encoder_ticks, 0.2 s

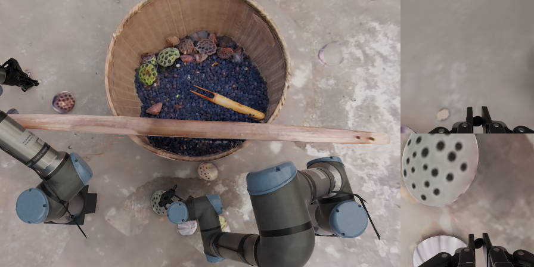R joints 14 -130 -115 -25 90 50, -5 38 69, 0 0 -100, 81 -59 0, 13. L joints -41 -139 -94 -43 69 105, 589 846 74, 21 -31 -93, -82 -57 0, 14. Camera 61 -68 1307, 23 4 -97, 4 -100 -3
2211,566,744,1762,3071,2622,13,1581,465,982,1561,2829,3242,14

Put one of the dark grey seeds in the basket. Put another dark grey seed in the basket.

2211,565,745,1762,3071,2622,0,1581,465,982,1560,2829,3242,0
